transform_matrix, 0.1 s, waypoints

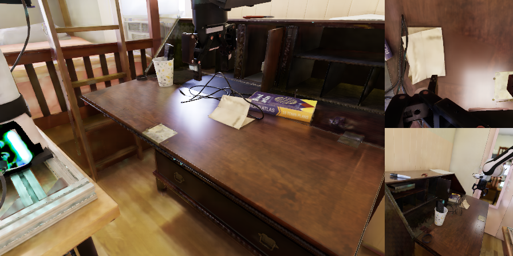R 383 -317 147, 10 -1 -100, -99 14 -10, 83. Camera -34 -629 284, 65 59 -48, 67 -75 -2
matrix: -0.139 -0.986 0.096 0.383 -0.990 0.139 -0.009 -0.317 -0.005 -0.096 -0.995 0.147; gripper: 0.083

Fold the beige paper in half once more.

matrix: -0.136 -0.987 0.087 0.383 -0.991 0.135 -0.011 -0.317 -0.001 -0.088 -0.996 0.147
